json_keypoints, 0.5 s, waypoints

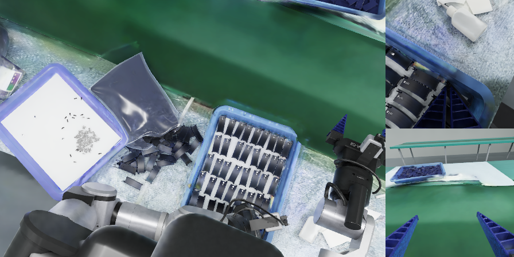R 543 -301 137, 97 -1 -24, -1 -100 -1, 103. L 210 -154 15, 34 -50 -79, -83 -56 0, 8. Camera 135 22 1155, 22 9 -97, 38 -93 0
{"right": {"points": [426.7, -300.3, 166.1, 543.8, -239.8, 137.3, 542.3, -363.2, 136.2]}, "left": {"points": [169.4, -93.3, 110.0, 198.7, -161.7, 14.9, 222.2, -146.0, 15.1]}}

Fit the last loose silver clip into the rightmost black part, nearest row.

{"right": {"points": [426.8, -300.0, 166.2, 544.0, -239.6, 137.6, 542.3, -363.0, 136.4]}, "left": {"points": [176.9, -88.3, 136.0, 199.4, -149.1, 34.4, 219.6, -138.8, 35.2]}}
